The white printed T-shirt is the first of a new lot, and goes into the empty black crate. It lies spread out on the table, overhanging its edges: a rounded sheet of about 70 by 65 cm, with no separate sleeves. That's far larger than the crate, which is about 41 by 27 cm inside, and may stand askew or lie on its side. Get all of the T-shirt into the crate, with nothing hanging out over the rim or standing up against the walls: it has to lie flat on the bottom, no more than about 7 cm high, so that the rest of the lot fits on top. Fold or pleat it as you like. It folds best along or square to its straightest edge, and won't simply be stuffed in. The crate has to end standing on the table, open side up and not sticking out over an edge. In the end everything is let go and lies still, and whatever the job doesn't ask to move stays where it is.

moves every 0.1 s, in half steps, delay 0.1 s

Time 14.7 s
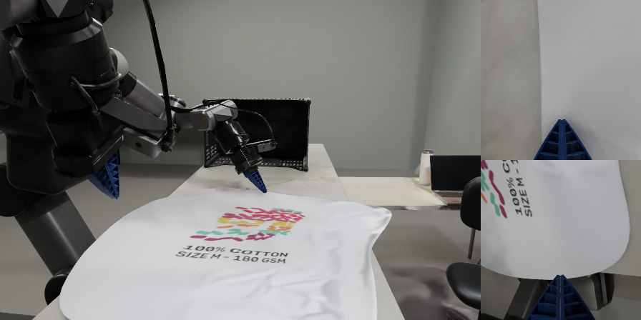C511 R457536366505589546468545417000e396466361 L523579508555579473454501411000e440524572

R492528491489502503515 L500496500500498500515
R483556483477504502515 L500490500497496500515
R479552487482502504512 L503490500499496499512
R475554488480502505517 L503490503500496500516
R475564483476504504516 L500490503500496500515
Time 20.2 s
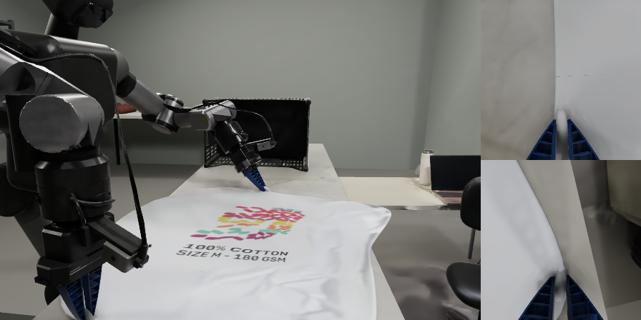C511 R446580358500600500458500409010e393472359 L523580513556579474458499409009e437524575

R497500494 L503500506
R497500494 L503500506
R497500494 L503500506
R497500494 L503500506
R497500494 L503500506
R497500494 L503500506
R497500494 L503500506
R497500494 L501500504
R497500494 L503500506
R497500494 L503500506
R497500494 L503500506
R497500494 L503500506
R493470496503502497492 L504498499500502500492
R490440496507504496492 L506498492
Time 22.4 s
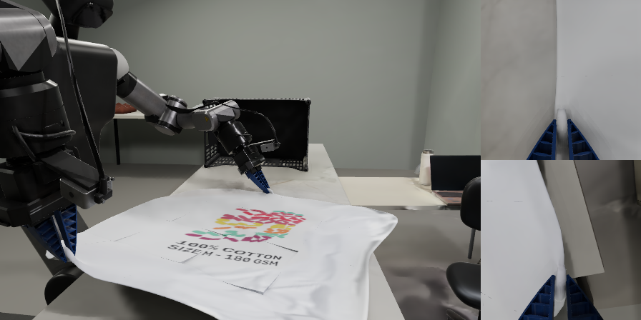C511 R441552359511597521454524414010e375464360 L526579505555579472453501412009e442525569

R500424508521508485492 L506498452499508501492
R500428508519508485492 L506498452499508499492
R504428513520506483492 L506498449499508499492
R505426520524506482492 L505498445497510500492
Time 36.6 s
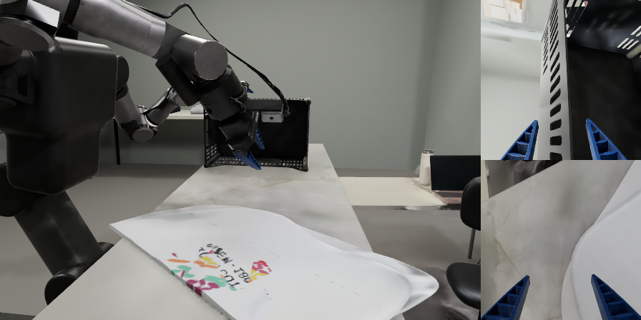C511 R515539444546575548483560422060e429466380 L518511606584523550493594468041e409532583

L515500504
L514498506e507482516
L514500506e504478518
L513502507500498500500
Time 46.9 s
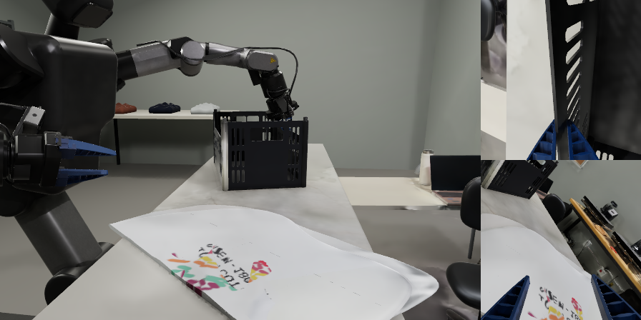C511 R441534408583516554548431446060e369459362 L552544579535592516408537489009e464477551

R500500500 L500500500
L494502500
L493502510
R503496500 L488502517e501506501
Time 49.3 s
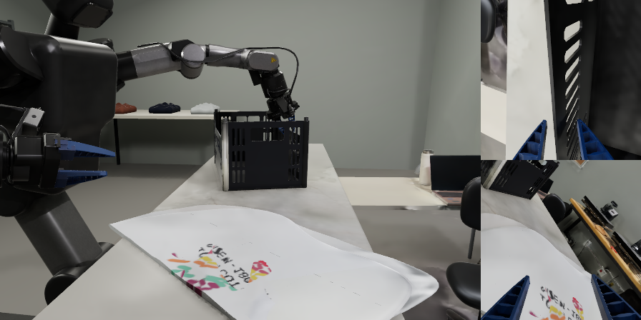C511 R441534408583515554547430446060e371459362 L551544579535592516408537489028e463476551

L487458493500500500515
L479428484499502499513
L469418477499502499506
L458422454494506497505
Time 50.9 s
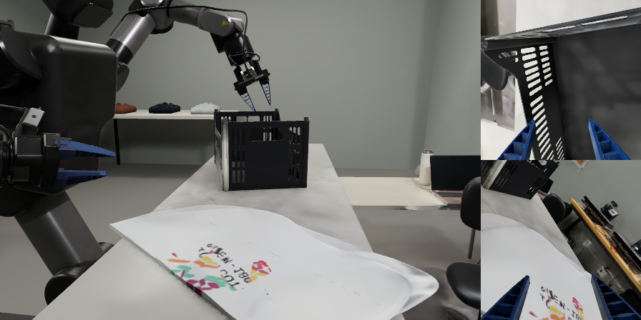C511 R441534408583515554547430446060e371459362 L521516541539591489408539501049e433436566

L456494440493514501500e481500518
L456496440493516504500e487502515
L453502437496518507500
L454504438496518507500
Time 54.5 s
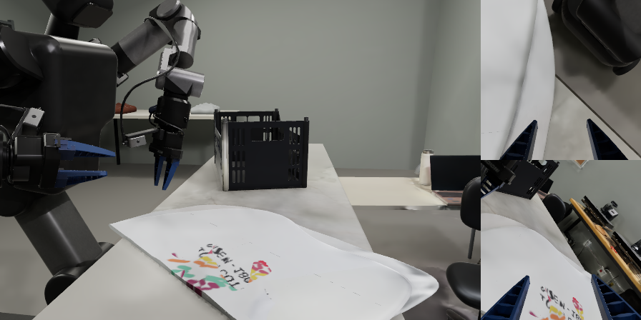C511 R441534408583515554547430446060e371459362 L449565473479597485441499581046e458452530

L487510496501504501500
L489510494500504503500e513526504
L489510494500504503500e515530507
L490506496
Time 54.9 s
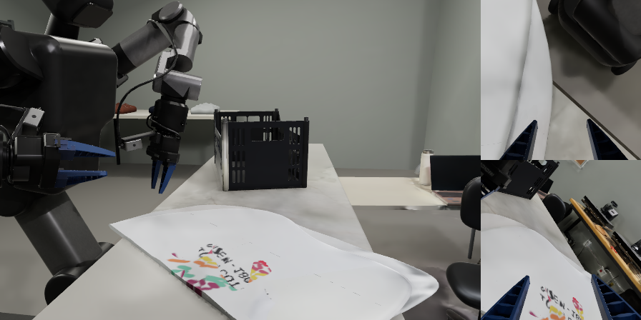C511 R441534408583515554547430446060e371459362 L447567472477596487443498582046e459454529

L496502499
hold
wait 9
Le510520516
Le519544531
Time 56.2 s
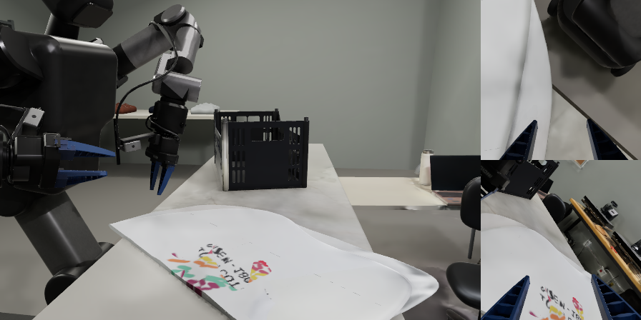C511 R441534408583515554547430446060e371459362 L447568472477596487443498582046e460457530

Le522558540
Le521564539
Le519572540
L507500499e516582540
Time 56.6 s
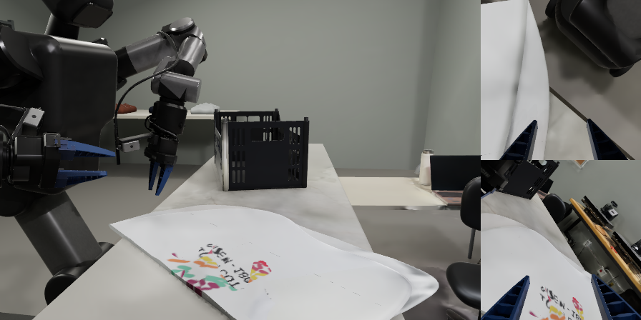C511 R441534408583515554547430446060e371459362 L445568472476596487444497583046e464466536

L510500499e512570533
L511498500
L514498503
L511500503
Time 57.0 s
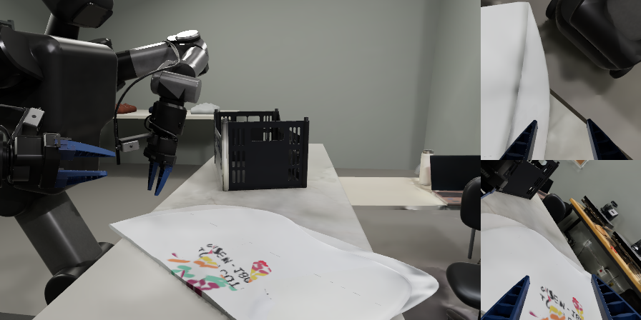C511 R441534408583515554547430446060e371459362 L446568472476596487444497583046e465473539

L507500502
hold
hold
hold
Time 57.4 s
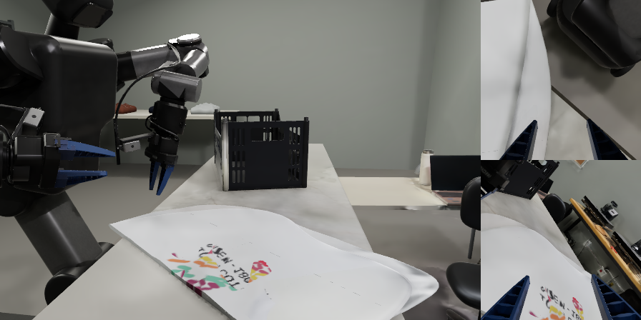C511 R441534408583515554547430446060e371459362 L446568472477596487443498582046e466475540

hold
hold
hold
L503516494497500503500
L507532490494500506500
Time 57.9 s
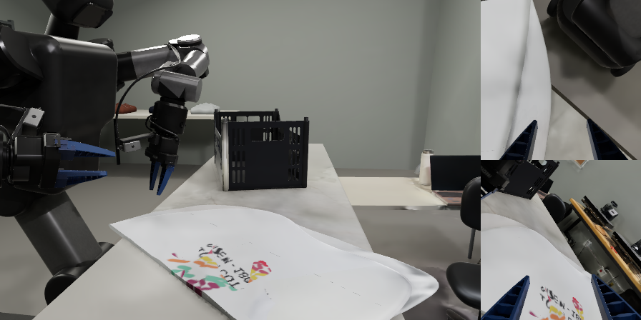C511 R441534408583515554547430446060e371459362 L447568472477596486443498582046e466476541

L503526494
L501522496497500503500
L503524492494502503500
L503526494496500504500
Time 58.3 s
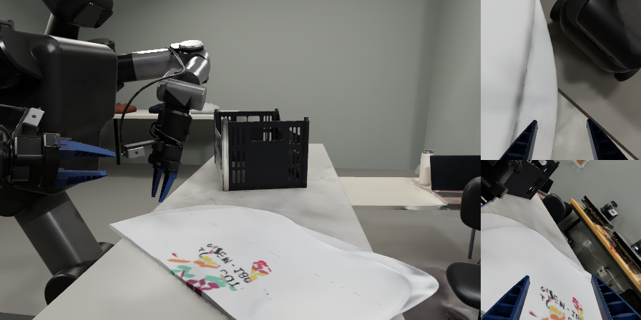C511 R441534408583515554547430446060e371459362 L448573470474595483444500583046e466481541

L501522496
L500518497
L499516499499502501500
L499510499
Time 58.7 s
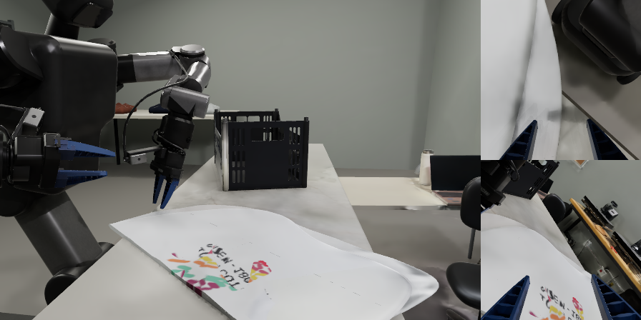C511 R441534408583515554547430446060e371459362 L448577470473595482443500582046e466483541

L499510499
L499514499
L499516499
L499508499
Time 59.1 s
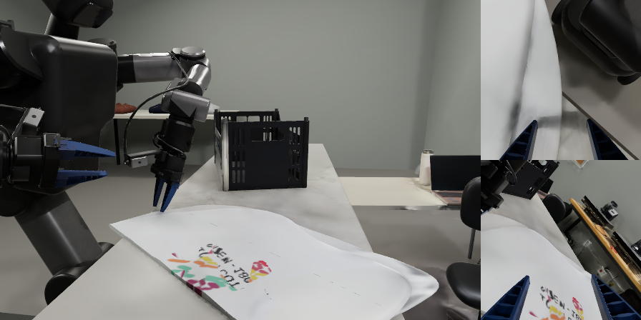C511 R441534408583515554547430446060e371459362 L449579470472594482444500583046e466485541

hold
hold
hold
L499502499500500500460
L499502499500500500460
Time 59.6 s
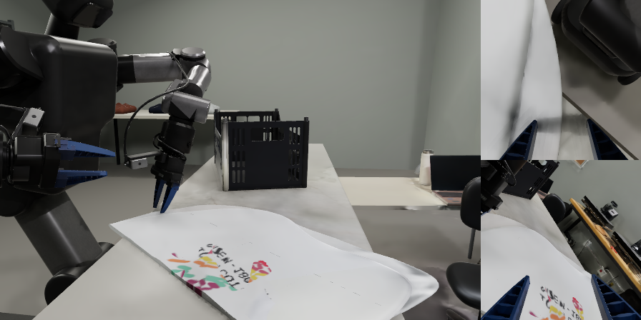C511 R441534408583515554547430446060e371459362 L448579470472594482444500583032e466485541

L499500501500500500469
L499500501500500500489
L499500501500500500491
L500500500500500500491
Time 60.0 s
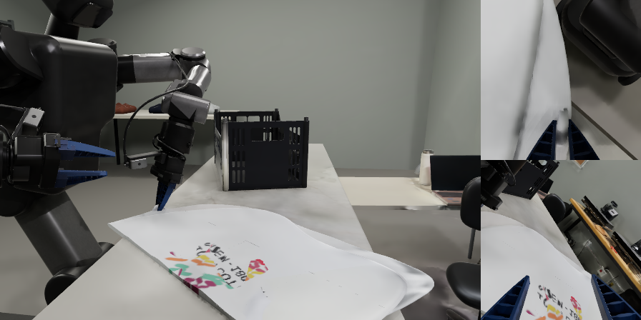C511 R441534408583515554547430446060e371459362 L448580470472594482444500583010e466485541

L500500500500500500491
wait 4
L500480500494498500491
L500458497489498497491
L506440492487498496491
L510434487486500494491
L516426482485500493491
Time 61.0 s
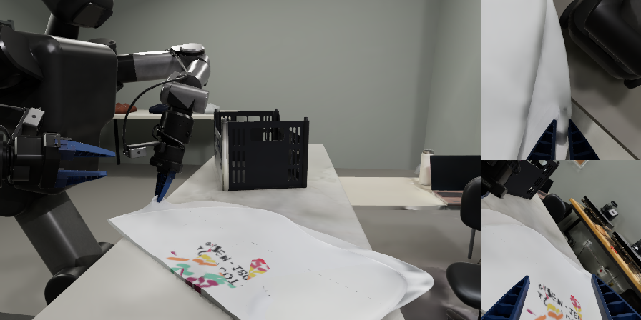C511 R441534408583515554547430446060e371459362 L449570469475593474443507582010e465480547

L517420480485500493491
L520414475485500493491
L523414475485498493491
L526416472483498491491
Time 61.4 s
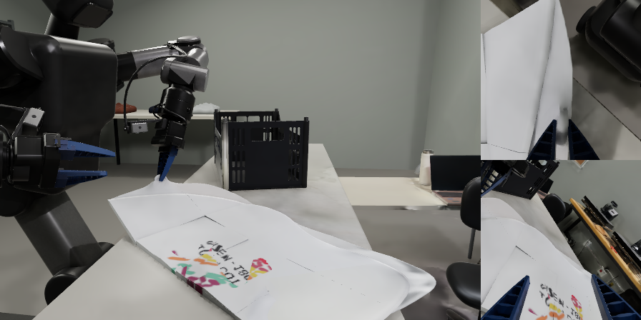C511 R441534408583515554547430446060e371459362 L452556465478591465443517580010e463474551

L529418472485498490491
L530420468486498491491
L533420465485498493491e487456498
L535420464485498493491e486454497
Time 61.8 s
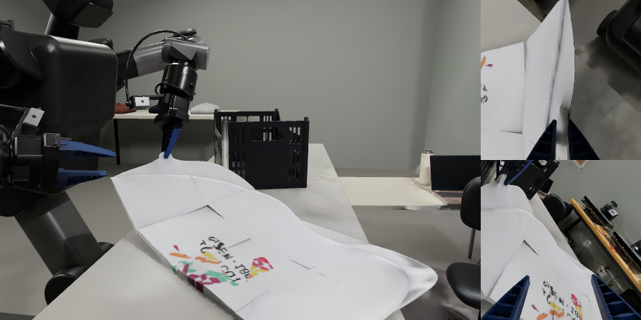C511 R441534408583515554547430446060e371459362 L458538459484587454443530577010e461467554

L539422465486496491491
L537424464486496491491
L536422462487496493491
L522452476493498496491e492474491
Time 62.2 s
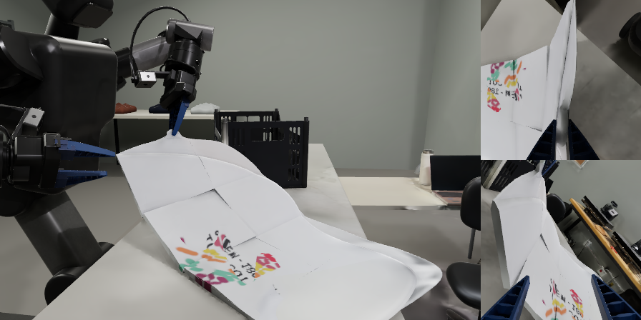C511 R441534408583515554547430446060e371459362 L465523452490583446442539572010e459461553

L507482490e493482496
hold
hold
hold
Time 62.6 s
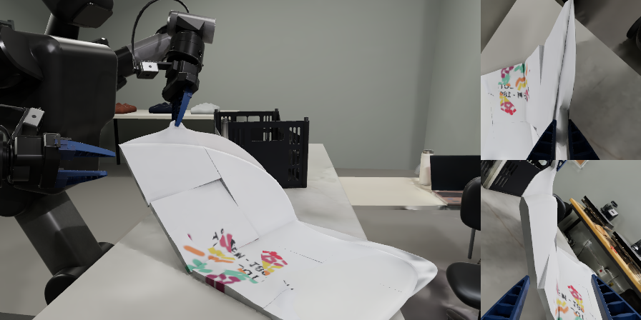C511 R441534408583515554547430446060e372462361 L466521451490583445443540571010e458459552

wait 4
R505524514509502494505
R512548530517504486505
R505544528516502490500
R512540530514502489506
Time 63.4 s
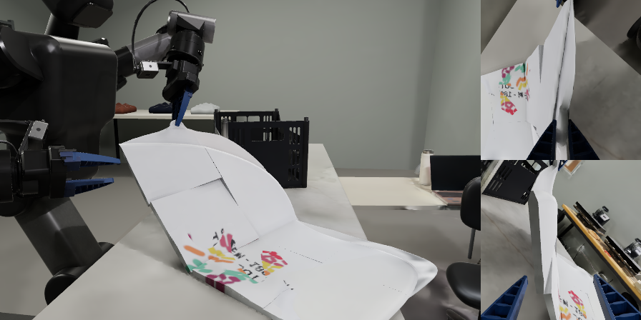C511 R443540412585505553542432440064e375474358 L466521451490583445443540571010e458458552

R524542533516504485505
R536534543513502490500e508594500
R545516537507502496500e487558504
R528502517
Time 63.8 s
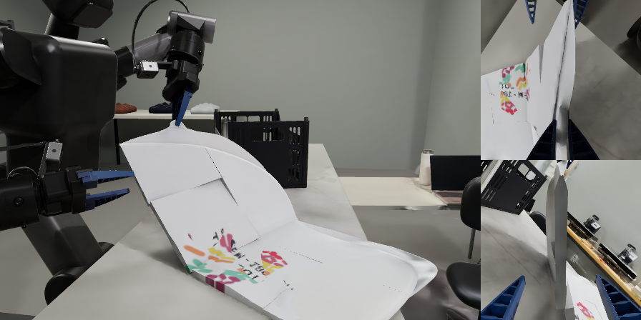C511 R450546419586495552536434434068e378490357 L466521451490583445443540571010e458458552

R524498516
R528500517
R531494517
R518498510
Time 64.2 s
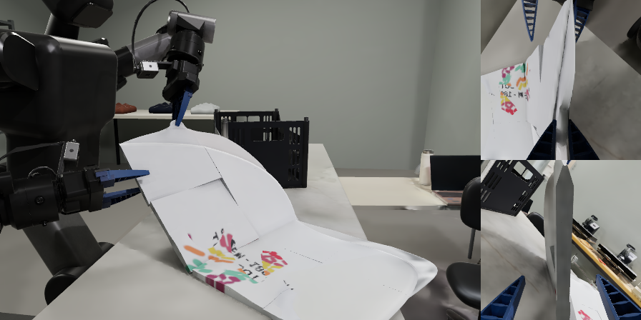C511 R455546422586495551536434434068e376494357 L466521451490583445443540571010e458458552

R514498509
R515498510
R515496510
R513498507
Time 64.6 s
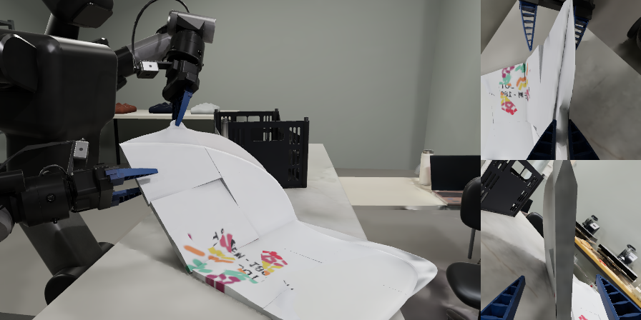C511 R458545424586495551535434434068e375496358 L466521451490583445443541571010e458458552

R511498506
R511498506
R510498507
R510498507
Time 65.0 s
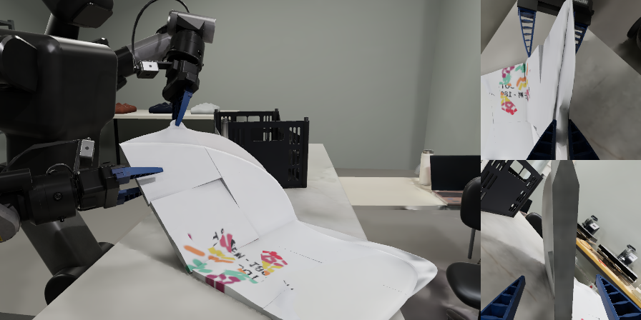C511 R460545425586495551535434434068e374497358 L466521451490583445443541571010e458458552

R507498504
hold
hold
hold
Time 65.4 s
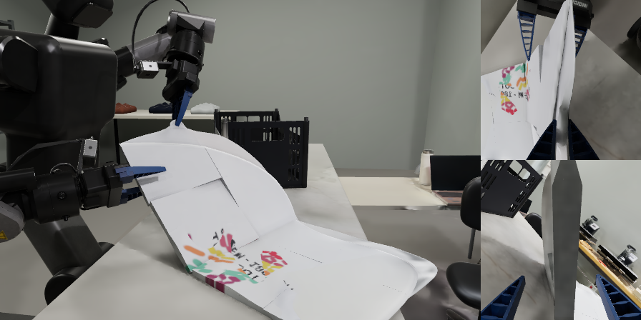C511 R461545426586495551535434434068e374498358 L466521451490583445443541571010e458458552

R500500500500500500460
R500500500500500500460
R500500500500500500460
R500500500500500500463
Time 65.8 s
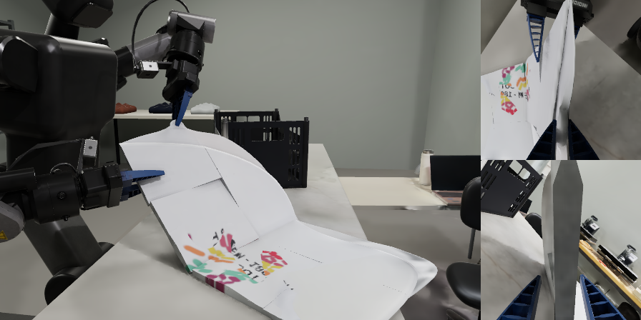C511 R461545426586495551535434434025e374498358 L466521451490583445443541571010e458458552

R500500500500500500476
R500500500500500500493
hold
hold
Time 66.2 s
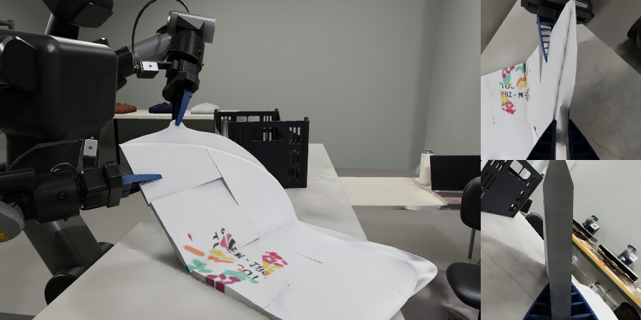C511 R461545426586495551535434434004e374498358 L466521450490583445443541571010e458458552

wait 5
L500498500500500494520
L499496501503498489520
L497500503509496478526
L493502501510494468513
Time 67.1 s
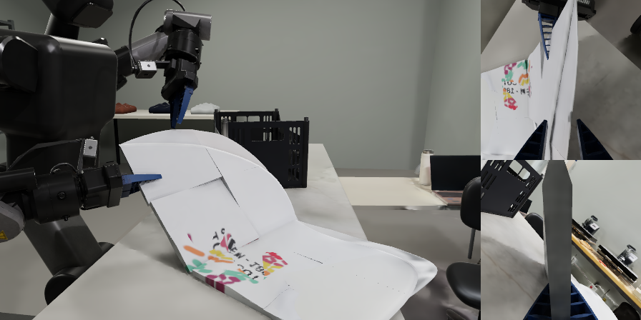C511 R461545426586495551535434434003e374498358 L466520451499585447444543571033e456454551

L490502501512494463517e469436471
L489504503513494465511e468436461
L491504503513494465516
L490504501513494465511
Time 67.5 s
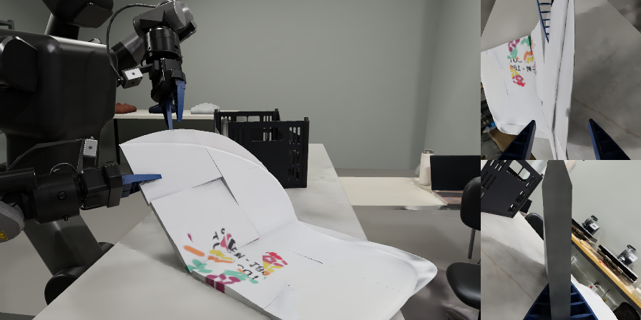C511 R461545426586495551535434434003e374498358 L465521451523586454450551570054e451443544

L490504504515494463516
L490504504515494463511
L493504501509498478506
L496502501504502493500
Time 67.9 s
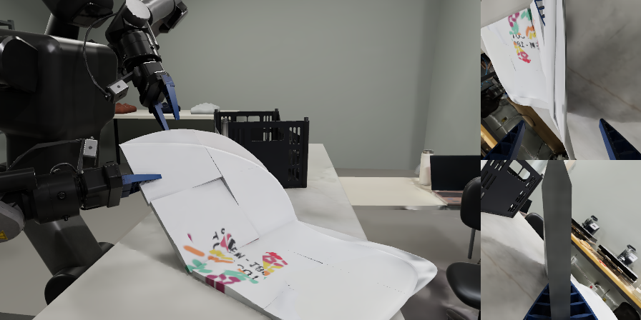C511 R461545426586495551535434434003e374498358 L463521451543582463458555573070e446436535

hold
hold
hold
hold
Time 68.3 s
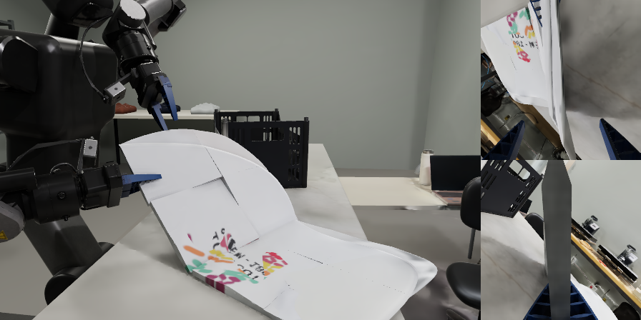C511 R461545426586495551535434434003e374498358 L464521451543583463458554573070e446436532

L514518489497500494495
L527534476493502490495
L523546475493504493491
L522544479493502496494
L510530487
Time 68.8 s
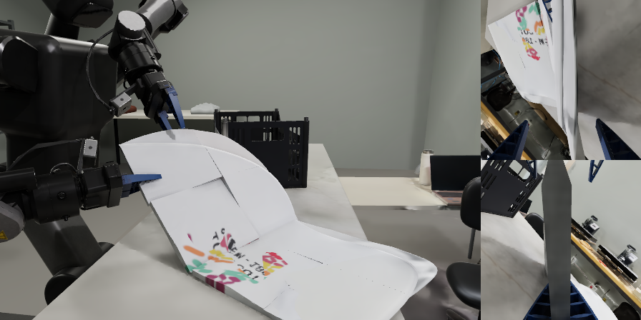C511 R461545426586495551535434434003e374498358 L470527446548577458463561570060e449439529

L509526489497502500495
L513522485496502499495
L511524489
L504516493e518526496
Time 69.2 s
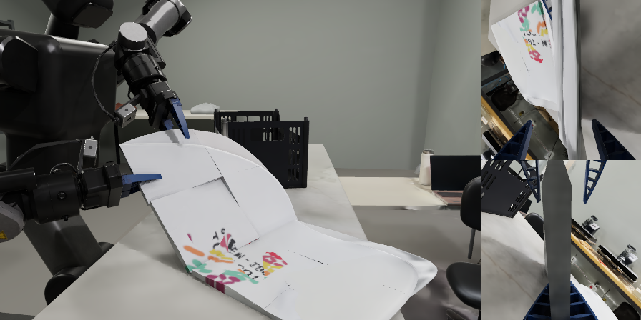C511 R461545426586495551535434434003e374498358 L472531444549576456464563569056e451443526

L504514493499500499495e521528499
L504514490497500500495
L503514492497502500500
L504510493
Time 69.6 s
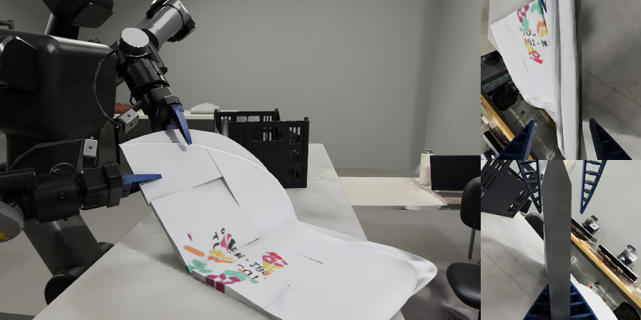C511 R461545426586495551535434434003e374498358 L473533443550575456465564568051e455447526

L503514494
L504512490499500499500e535560513
L500510492e524544510
L496508496
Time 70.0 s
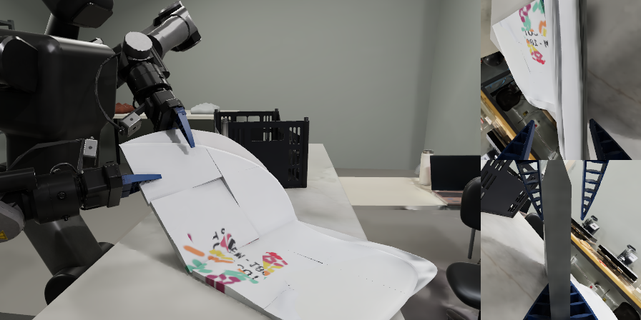C511 R461545426586495551535434434003e374498358 L475536442549574454465565567051e459454527

L496502496
L497502497
L497502497
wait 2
L500500500500500500460
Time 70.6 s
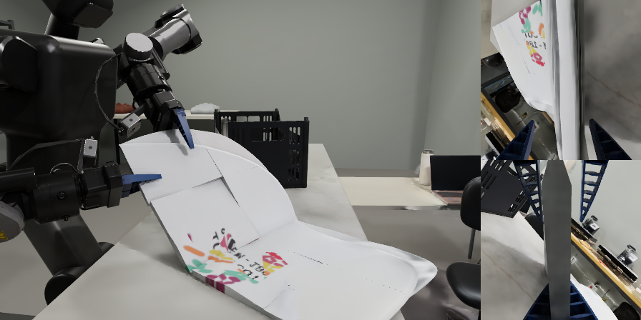C511 R461545426586495551535434434003e374498358 L475536442549574454465565567051e460456527

L500500500500500500460
L500500500500500500463
L500500500500500500483
L500500500500500500491
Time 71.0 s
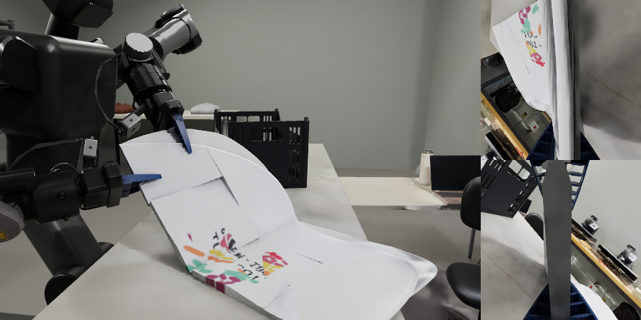C511 R461545425586494551535434433003e374498358 L475536442549574454465565567010e460456527

L500500500500500500491
L500500500500500500491
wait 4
R497500500500500497527 L499500499
R494500497500500497527 L496502496
R471502481501500499540 L497500497
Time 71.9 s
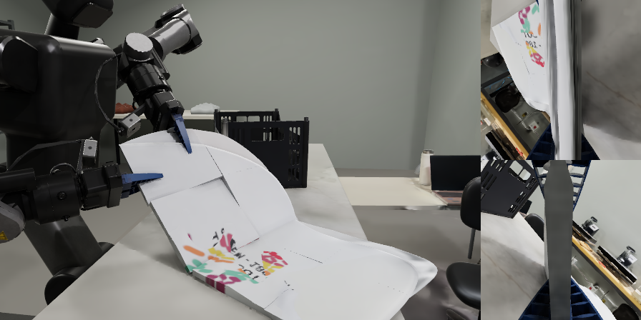C511 R461545426586493551534433434025e373498358 L475536441549574454465565567010e460456527

R447506468500500500530 L497496497
R437512461499500501518e466476499 L499494499
R440506464499500501510e466474502 L510468507497492503491
R443500461499502501506 L520444517493486507491
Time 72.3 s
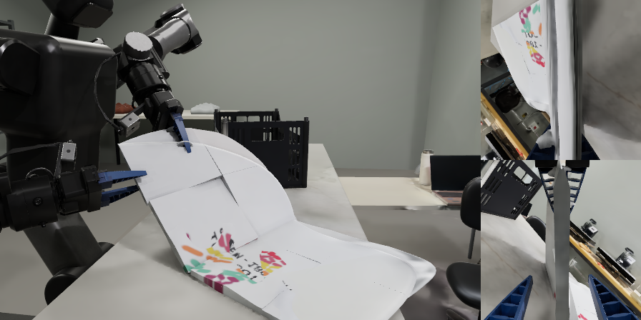C511 R450545419585492552534433434056e370494358 L474534442549575455463565567010e459454529

R451498470 L524438516490486504491
R457498472 L522440517490484504491
R457496472 L524436519491484506491
R455496474 L528428520490482504491
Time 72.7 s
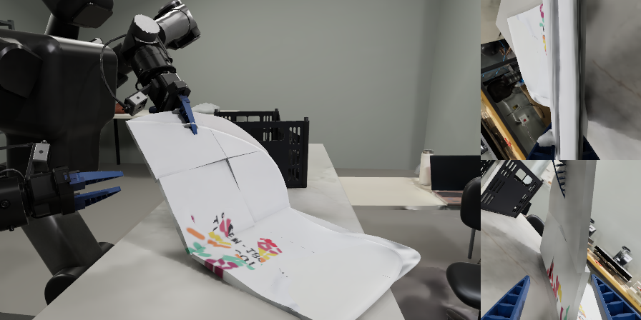C511 R441544414585492551534433434059e367489358 L479522446550574456454566558010e457450536

R461496477e482482504 L528428520489484503491
R465496478e482484504 L527428519489486500491
R466496477 L529428519489486500491
R475498485 L527428516489490494491
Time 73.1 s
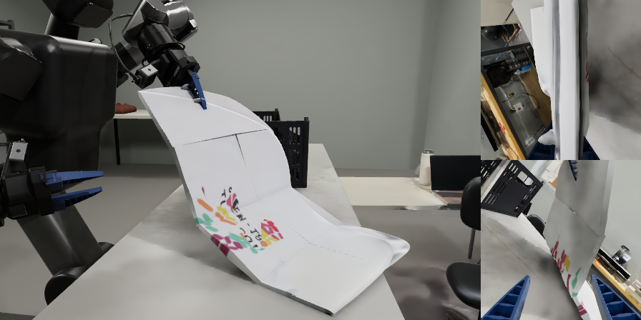C511 R435543410585493551534433434059e365486358 L483510450553572456447569550010e453446542

R485498490 L528426515486492488491e474474534
R487498493 L527426513486494488491e471476533
R492500494 L525428512486496486491
R494500497e484500504 L527428510488498484491
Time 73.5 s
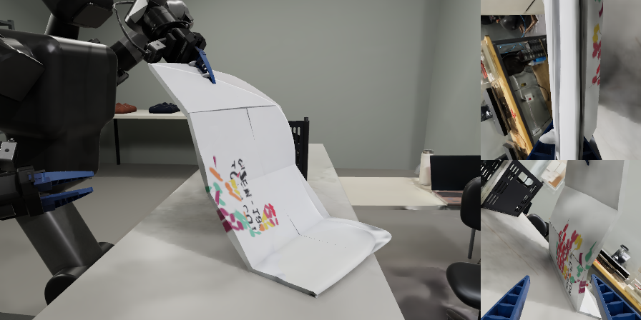C511 R432543408586493551534433434059e364484359 L490494453561563452451578539010e449442549

Re482500504 L524428510486500483491
L524424510486498483491
L522426509486498483491
L524426507485500481491
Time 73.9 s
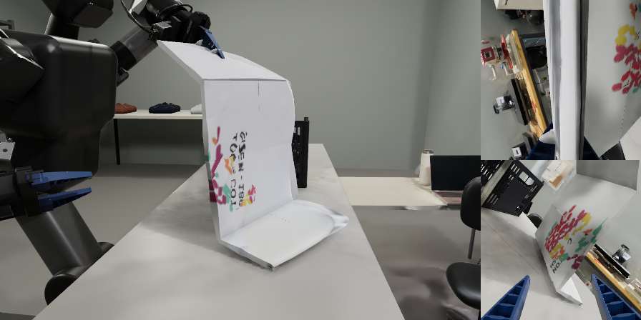C511 R431543408585494552535433434059e362484359 L494480455569551448460586532010e445441555

L524426510485498481491
L520426512486498483491e476488524
Re480502505 L518424510486498483491e474488522
Re476502507 L520424514485498481491
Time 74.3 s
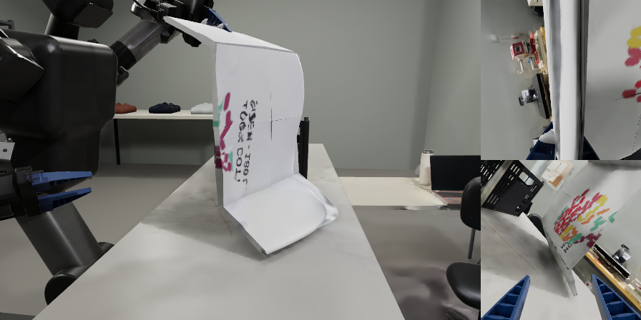C511 R431543408585493552535433434059e362484359 L498467456574538444470592523010e442440559

L518424516483498480491
L514426514485498479491
L510426513486498480491
L508424514486498480491
